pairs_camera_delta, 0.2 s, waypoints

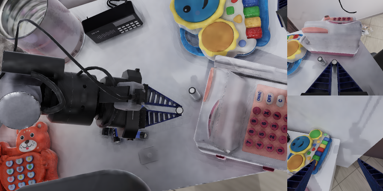R 267 -187 703, -14 -55 82, 87 -46 -16, 103. L 60 27 809, 96 11 27, -8 99 -13, 13. Camera 835, -30 -24 -92

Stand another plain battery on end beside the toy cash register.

L: position x=+12 y=+1 z=+0 rotation rx=-4.4 ry=+6.8 rz=-5.8 grip=-13
